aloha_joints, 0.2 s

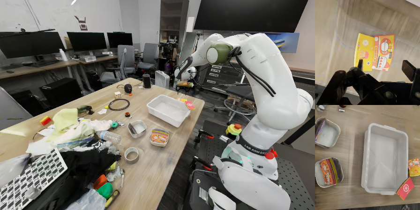R joints -28 48 -18 -91 15 137 23, 502 -479 100, -1 -3 -100, 97 25 -2, 74. Camera 276 507 657, 37 -72 -59, -87 -48 3
[-0.481, 0.833, -0.321, -1.591, 0.270, 2.390, 0.410, 0.89]

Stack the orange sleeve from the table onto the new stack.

[-0.520, 0.936, -0.299, -1.435, 0.302, 2.320, 0.443, 0.89]
